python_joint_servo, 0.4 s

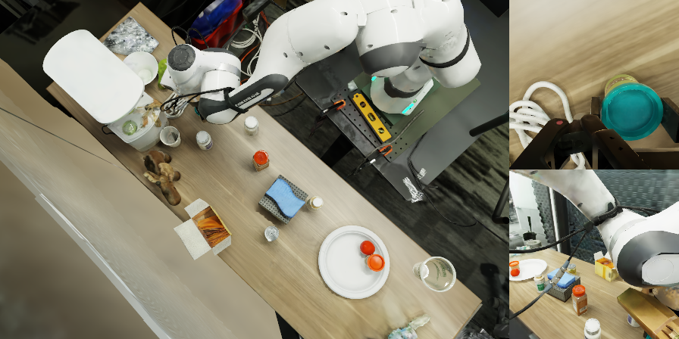R joints -10 33 -23 -105 17 135 -26, 552 -331 51, -1 1 -100, 28 96 0, 50. Camera 677 96 1165, -12 -15 -98, -78 62 0
arm.servo_j([-0.175, 0.583, -0.400, -1.838, 0.296, 2.364, -0.451])
arm.gripper.move(0.050)

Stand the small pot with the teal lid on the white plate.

arm.servo_j([-0.105, 0.417, -0.462, -1.844, 0.213, 2.211, -0.385])
arm.gripper.move(0.011)
